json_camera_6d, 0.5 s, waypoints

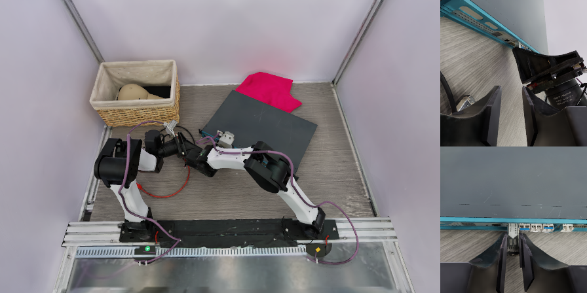R 42 16 1040, 49 -52 70, 86 41 -30, 13. L -92 9 1017, 88 -29 38, 33 -21 -92, 25. Camera 951, -3 -50 -87
{"right": {"position": [0.042, 0.016, 1.040], "rotation": [0.126, -0.750, -0.649, 0.863, 0.405, -0.301], "gripper": 0.013}, "left": {"position": [-0.092, 0.009, 1.017], "rotation": [-0.346, -0.934, 0.090, 0.327, -0.210, -0.921], "gripper": 0.025}}

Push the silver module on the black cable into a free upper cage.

{"right": {"position": [0.044, 0.014, 1.042], "rotation": [0.133, -0.747, -0.651, 0.858, 0.416, -0.302], "gripper": 0.000}, "left": {"position": [-0.092, 0.009, 1.017], "rotation": [-0.347, -0.934, 0.089, 0.327, -0.209, -0.921], "gripper": 0.026}}
